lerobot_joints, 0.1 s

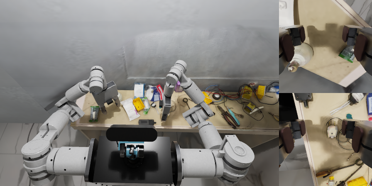R joints 158 -94 49 79 -130 129 -27, 408 -186 80, 1 0 -100, 99 -11 1, 99. L joints -143 -87 145 -109 -58 126 62, 431 208 104, -1 -1 -100, -54 84 -1, 100. Camera -114 -38 1245, 51 3 -86, 2 -100 -2
{"right_j1.pos": 157.9, "right_j2.pos": -94.1, "right_j3.pos": 48.5, "right_j4.pos": 79.4, "right_j5.pos": -130.4, "right_j6.pos": 129.0, "right_j7.pos": -27.4, "right_grip.pos": 98, "left_j1.pos": -142.5, "left_j2.pos": -87.1, "left_j3.pos": 145.5, "left_j4.pos": -109.0, "left_j5.pos": -58.4, "left_j6.pos": 126.3, "left_j7.pos": 61.6, "left_grip.pos": 98}

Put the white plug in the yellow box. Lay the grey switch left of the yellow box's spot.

{"right_j1.pos": 157.8, "right_j2.pos": -91.1, "right_j3.pos": 51.7, "right_j4.pos": 78.4, "right_j5.pos": -132.8, "right_j6.pos": 129.7, "right_j7.pos": -30.3, "right_grip.pos": 99, "left_j1.pos": -142.0, "left_j2.pos": -95.1, "left_j3.pos": 148.5, "left_j4.pos": -106.4, "left_j5.pos": -55.8, "left_j6.pos": 126.4, "left_j7.pos": 45.3, "left_grip.pos": 98}
